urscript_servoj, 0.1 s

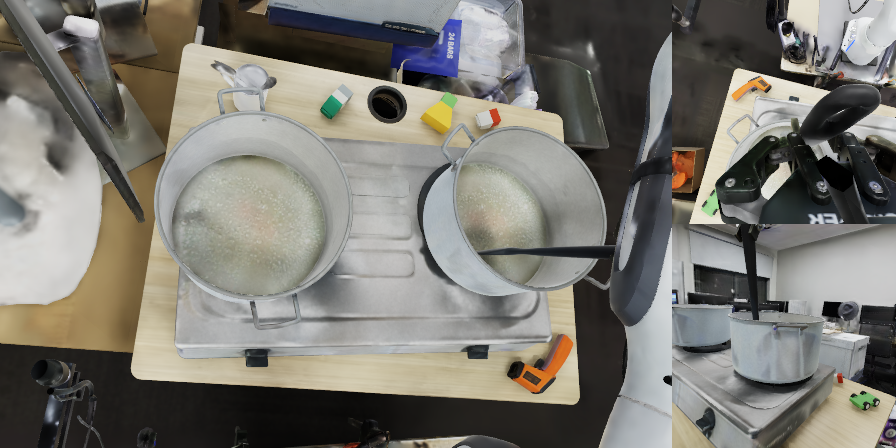R joints -30 15 1 -61 -16 55 -43, 402 -305 471, -45 -3 -89, -13 99 4, 33. Camera 306 200 983, 24 -24 -94, -5 -97 23
servoj([-0.5250, 0.2656, 0.0169, -1.0718, -0.2794, 0.9633, -0.7519])
rq_move(158)

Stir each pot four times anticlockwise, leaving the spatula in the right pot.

servoj([-0.5379, 0.2374, 0.0035, -1.1332, -0.3503, 1.0476, -0.8060])
rq_move(255)
